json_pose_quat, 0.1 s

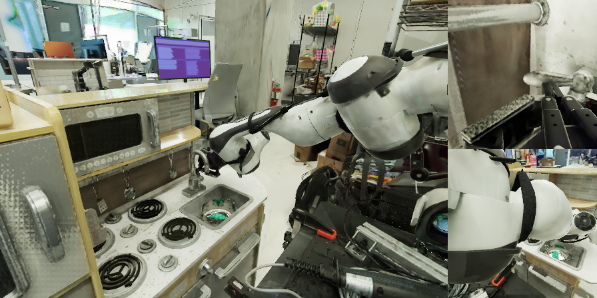R 834 -221 83, 76 17 -63, -63 -6 -78, 0. Camera 191 367 529, 61 -70 -37, -75 -66 3
{"arm": {"position": [0.834, -0.221, 0.083], "rotation": [0.346, -0.680, 0.593, -0.257], "gripper": 0.000}}

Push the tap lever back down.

{"arm": {"position": [0.838, -0.225, 0.067], "rotation": [0.346, -0.682, 0.590, -0.258]}}
